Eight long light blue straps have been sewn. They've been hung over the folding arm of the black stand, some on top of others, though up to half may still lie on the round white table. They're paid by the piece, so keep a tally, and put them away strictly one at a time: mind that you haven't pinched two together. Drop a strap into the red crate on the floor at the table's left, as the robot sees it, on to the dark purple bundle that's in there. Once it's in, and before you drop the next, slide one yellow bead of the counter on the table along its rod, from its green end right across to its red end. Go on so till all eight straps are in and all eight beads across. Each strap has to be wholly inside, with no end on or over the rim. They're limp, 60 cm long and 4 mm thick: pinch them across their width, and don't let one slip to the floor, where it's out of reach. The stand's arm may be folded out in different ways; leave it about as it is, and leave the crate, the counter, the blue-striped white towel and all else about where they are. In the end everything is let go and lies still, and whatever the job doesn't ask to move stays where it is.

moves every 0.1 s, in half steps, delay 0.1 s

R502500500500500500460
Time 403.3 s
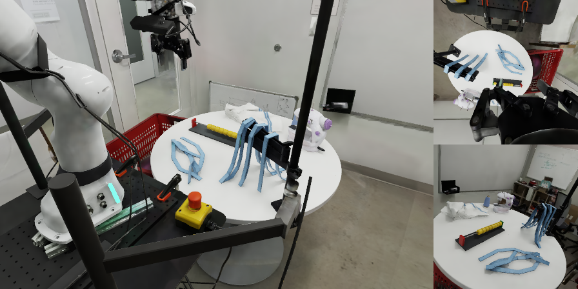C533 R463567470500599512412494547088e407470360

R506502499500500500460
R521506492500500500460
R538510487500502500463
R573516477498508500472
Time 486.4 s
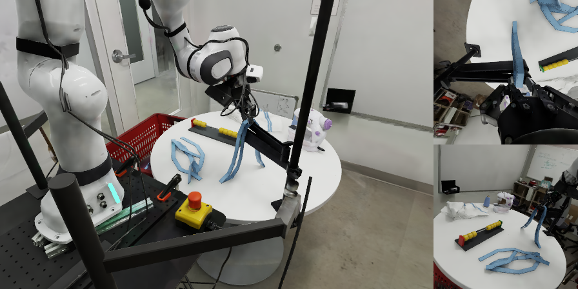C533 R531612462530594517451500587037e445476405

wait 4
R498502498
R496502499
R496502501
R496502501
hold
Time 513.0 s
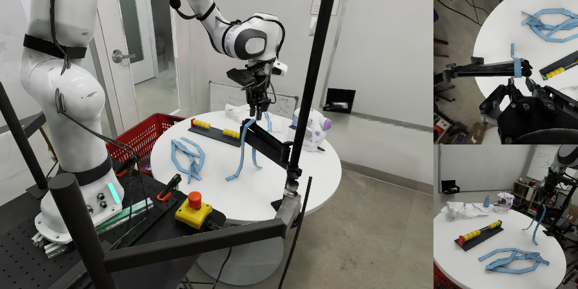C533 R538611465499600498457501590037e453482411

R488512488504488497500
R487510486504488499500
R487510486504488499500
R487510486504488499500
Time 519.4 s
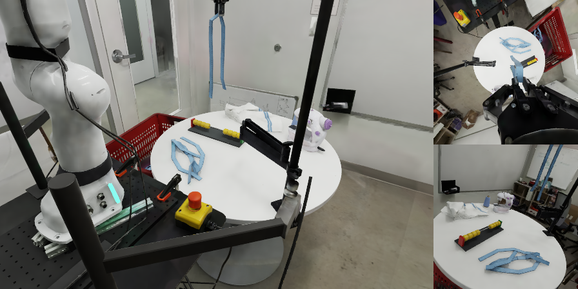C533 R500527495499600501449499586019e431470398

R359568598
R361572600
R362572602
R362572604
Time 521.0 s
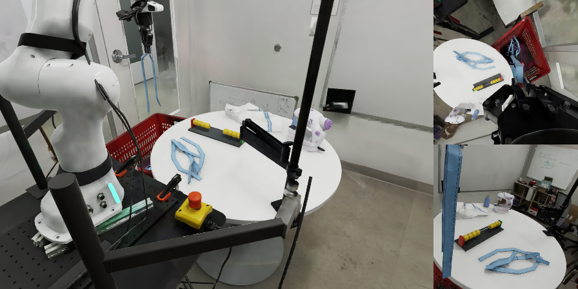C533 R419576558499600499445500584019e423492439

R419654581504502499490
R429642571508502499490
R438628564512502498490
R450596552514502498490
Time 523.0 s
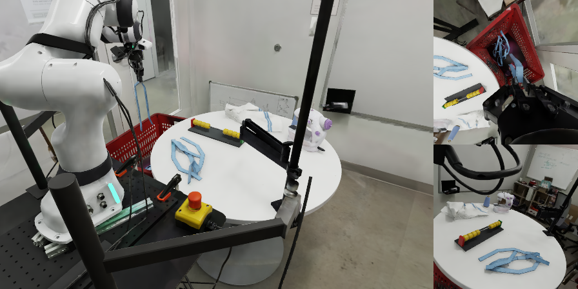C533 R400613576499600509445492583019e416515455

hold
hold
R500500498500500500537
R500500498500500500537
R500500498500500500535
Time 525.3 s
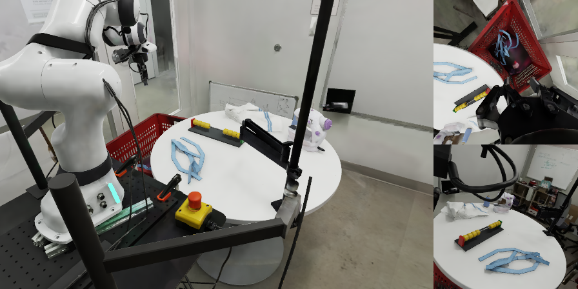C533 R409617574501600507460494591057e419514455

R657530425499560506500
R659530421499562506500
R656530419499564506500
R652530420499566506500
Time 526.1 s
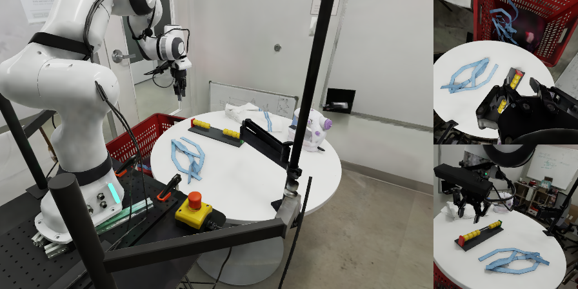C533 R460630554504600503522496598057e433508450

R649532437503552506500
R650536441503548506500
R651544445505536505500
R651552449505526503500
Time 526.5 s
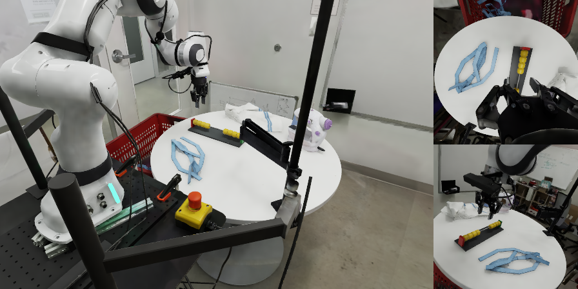C533 R481634544503600501544498590057e440509449

R643578458505514503500
R634598468505504503500
R602616490507500503500
R574626505506498501500
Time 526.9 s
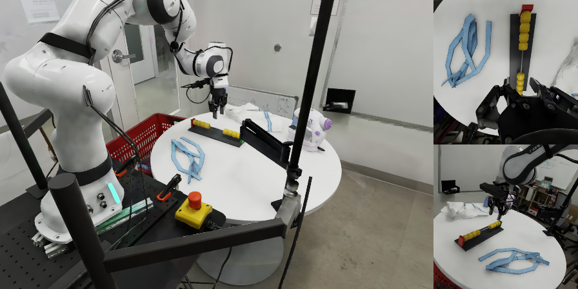C533 R504643533503600500555499583057e450514447

R542614521506496501500
R522598531506494501500
R512570534507494503500
R510550533509496503500
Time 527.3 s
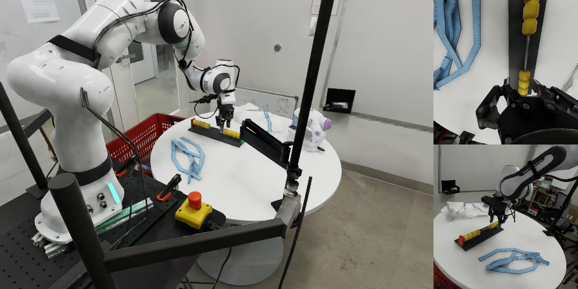C533 R512662530503600499556499583057e456528450

R509532527509496503500
R508524521507496503500
R508514521507496503500
R508508521507496503500
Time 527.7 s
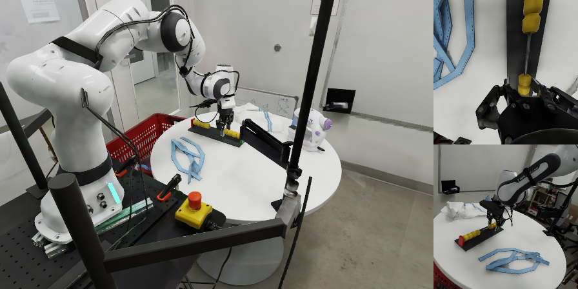C533 R513666531503600500555498583057e456533451

R507504519507496503500
R507504515507496503500
R505504515507496503500
R504506511505498503500
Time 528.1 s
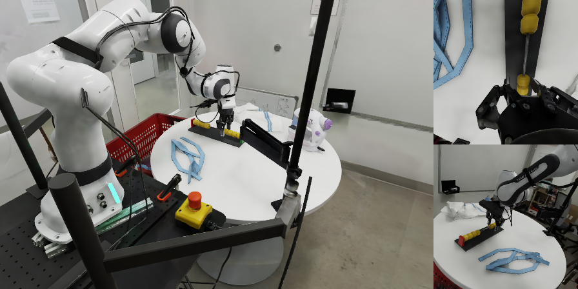C533 R513667532503600501555498584057e456534451

R504504509
R501504506
hold
hold
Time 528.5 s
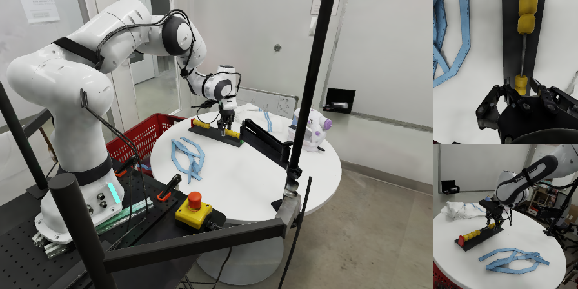C533 R514667533502600503554497584057e457536451

hold
hold
hold
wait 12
R498498498500500500460
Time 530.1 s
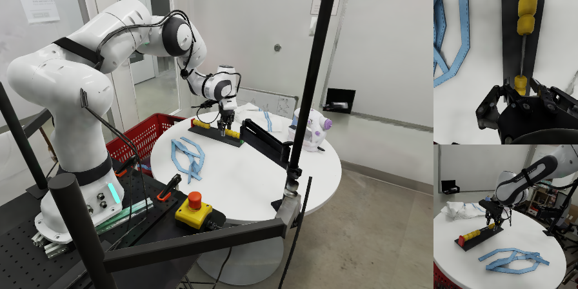C533 R514667534502600503554496584057e457536451

R496500499500500500460
R496500499500500500460
R496500499500500500460
R498500498500500500466
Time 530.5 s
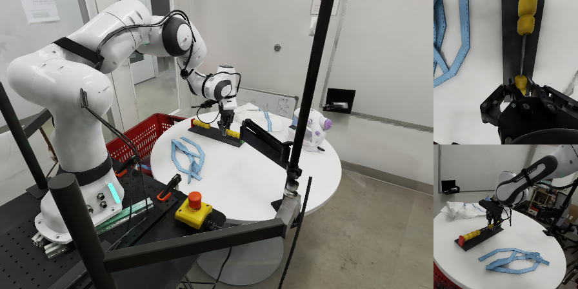C533 R514667534502600503554496584034e457536451

R495500497498500500470
R487500504498502500470
R475500510498504500470
R454500525
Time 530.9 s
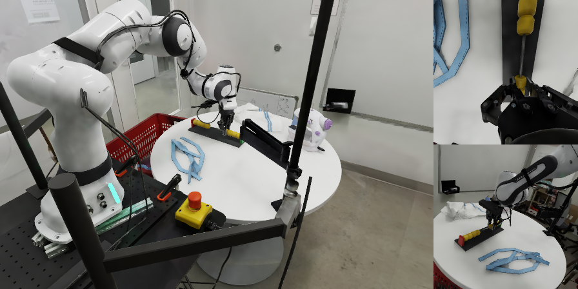C533 R514667534502600503554496584030e457536451

R435500536
R421500547
R415500550
R425500544
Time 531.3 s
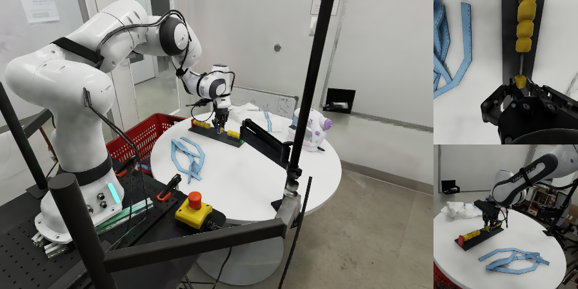C533 R507667538502600504555496584030e454536453

R436500538
R454500526
R468500516
R483500507
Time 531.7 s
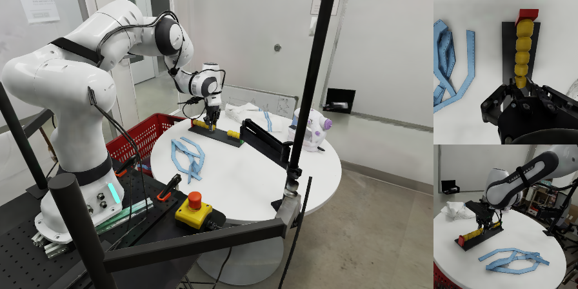C533 R495667546502600504554495584030e449537455

R492500501
R494500501
R494500501
R494500501
R494500501
R492500501
R492500501
R492498501498504500514
R492494501498504500514
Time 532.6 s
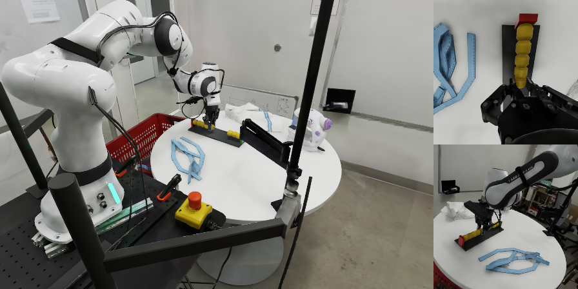C533 R495667546502600504554496584030e448537456

R492474501496510501514
R494454501496514499507
R494418491498524498500
R492388479498530498500
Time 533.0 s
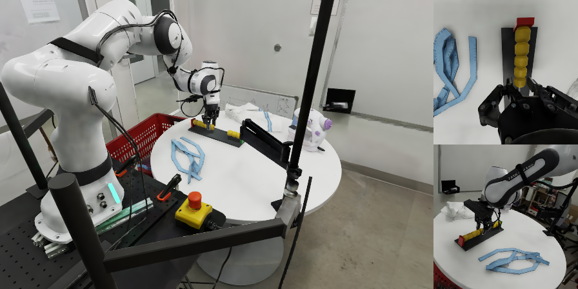C533 R494665547501600504557497582044e448535455

R476392421496536501500
R460404369494540501500
R446438321494542501500
R440462297496544499500
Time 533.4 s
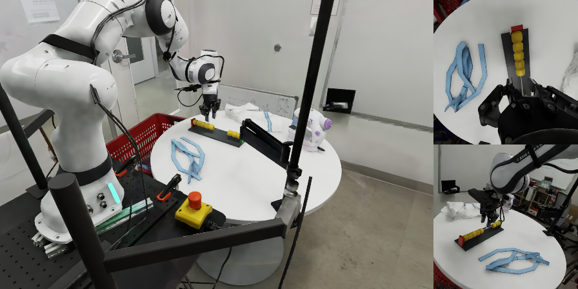C533 R493651540500600502570498571044e444521453

R437498292498546498500
R437522296498546498500
R452550346500544498500
R469570396501540496500
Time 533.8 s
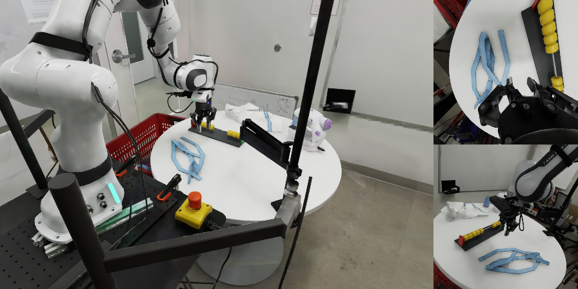C533 R486652515499600500583501556044e440506447

R485570450501536496500
R494566487503532495500
R501552508503522495500
R505542515505512495500
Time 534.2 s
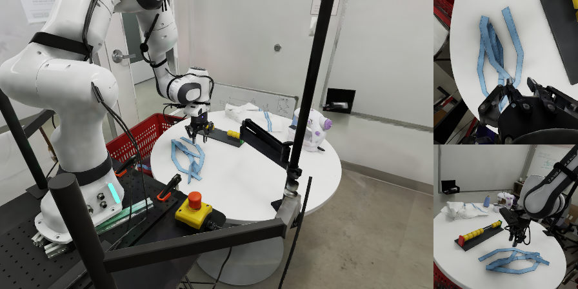C533 R481663500498600498592503539044e440507447

R510528521505506495500
R510520525505504495500
R510512525505504495500
R510510523505504495500
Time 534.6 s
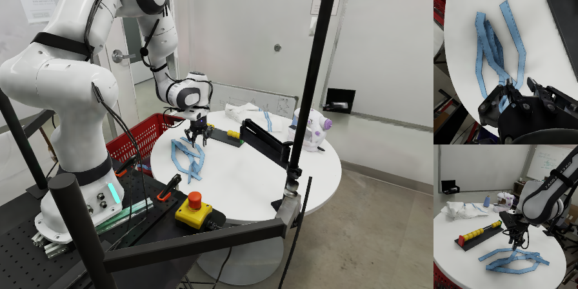C533 R481666499498600498593503536044e440509449

R510508523505502495500
R510508521505502495500
R507508517
R506508511
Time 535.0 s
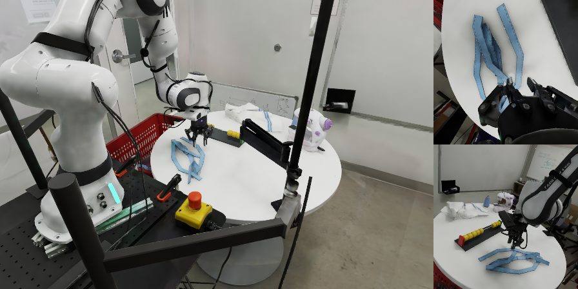C533 R481667501500600499594501535044e440510449

R503506506
hold
hold
hold
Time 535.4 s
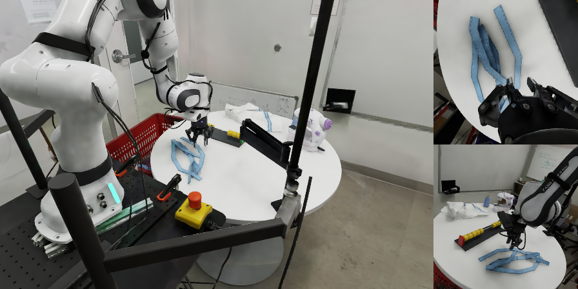C533 R482668502501600500594500535044e440511450

R500496498
R500496498
R500496498
R500496498
R500496498
R500496498
R500496498
R500496498
R500496498
R500496498
R500496498
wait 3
R497500496
R497500496
R497506496498498500487
R497512496498498500487
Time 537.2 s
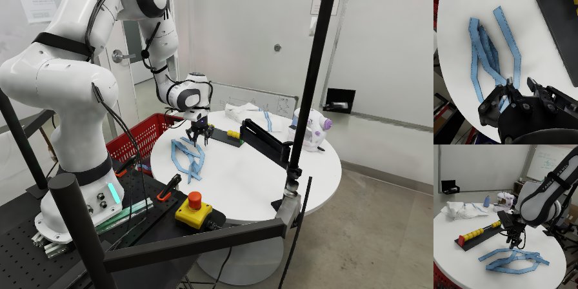C533 R482668503501600500594499535043e440511450

R497518496498498500490
R497524496
R498528498498496500500
R500532500
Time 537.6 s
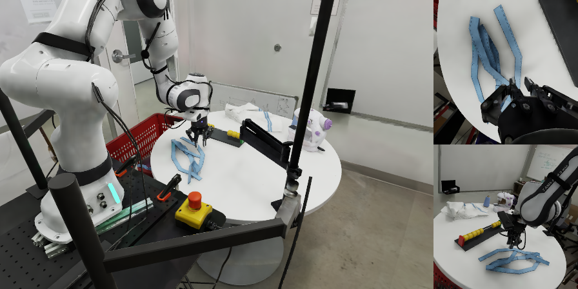C533 R482668502500600500594500535031e440511450

R502534502500494500500
R505536505
R507536507
R508534511
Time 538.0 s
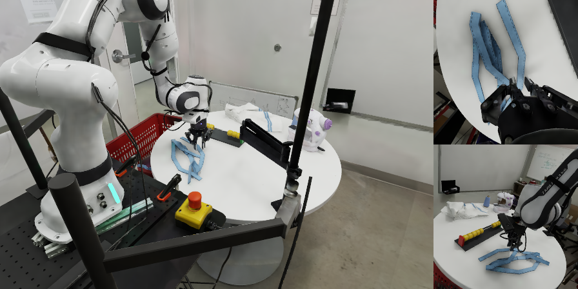C533 R481670501499600499594501535031e441513450

R508532513
R509530515
R511530514
R511530514
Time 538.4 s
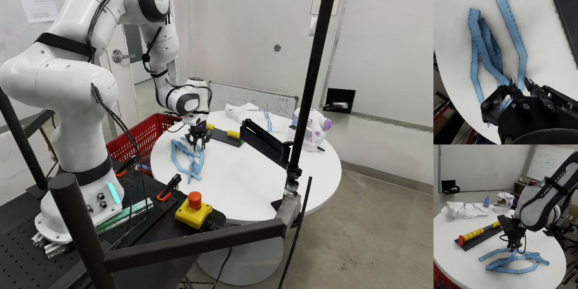C533 R480672500499600499594501535031e442514451

R511530514
R511528514
R510528512
R508526513
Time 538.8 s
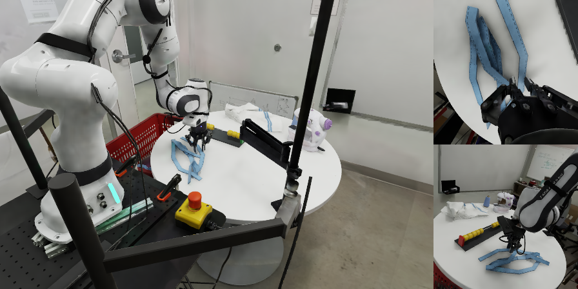C533 R481674501499600499594501535031e442515451

R508524513
R508522513
R508522513
R508524513
R508522511
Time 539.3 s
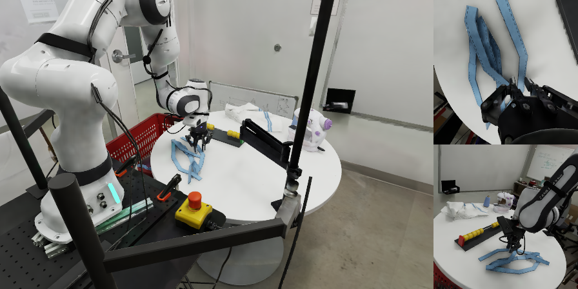C533 R481674501500600499593501536031e442516451

R500500500500500500500
R500500500
hold
hold
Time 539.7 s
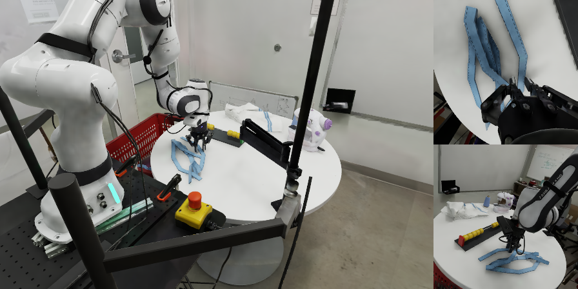C533 R481674501500600499593500537031e442516452

R500494500500500500509
R500486500500500500509
R500476500500500500506
R502464502
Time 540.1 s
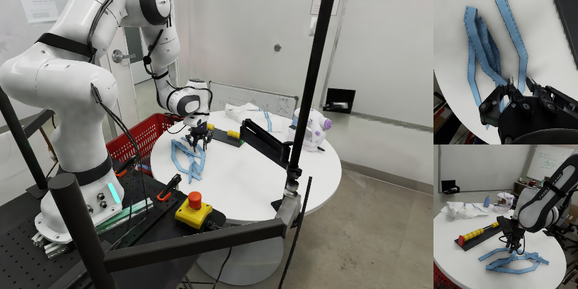C533 R481674501500600499593500537040e442516451

R505464505
R505466505
R502472500
R499478494
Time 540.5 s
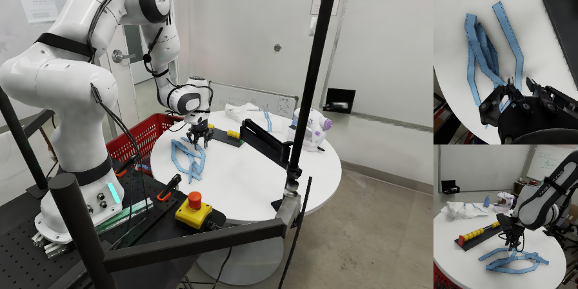C533 R482672503500600501593499536040e442515451

R497482492
R496482491
R496484491
R496484491
R497484492
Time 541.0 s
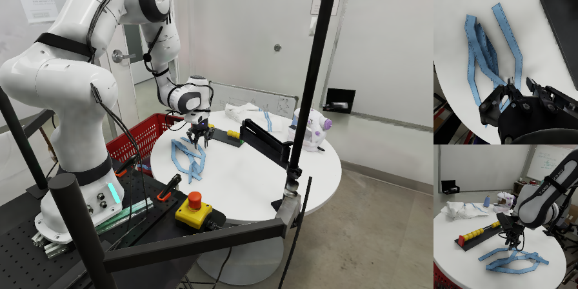C533 R483671503500600501593499536040e442514451

R495488495
R495492495
R495498495
R497500494
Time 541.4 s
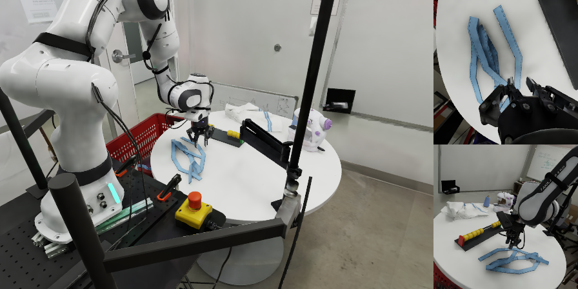C533 R482669503500600500593501537040e441512450

R499502496
hold
hold
hold
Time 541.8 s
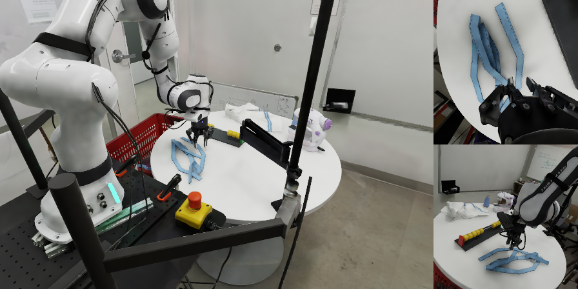C533 R482669502500600499593501537040e441512450

R500506502502500500491
R500512502502500500491
R502518502502500500494
R503524504
R503528506
